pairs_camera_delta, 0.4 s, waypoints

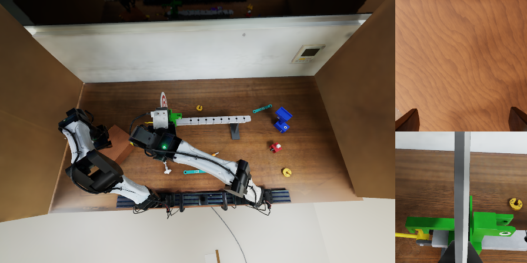R -140 -46 680, -3 -60 80, 100 -6 -1, 5. L -458 50 814, 0 34 94, -45 -84 30, 61. Camera 909, -1 -35 -94

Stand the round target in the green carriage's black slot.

R: position x=+4 y=-4 z=+4 rotation rx=+0.0 ry=-0.6 rz=+1.3 grip=-5 | L: position x=+0 y=+0 z=+0 grip=-1
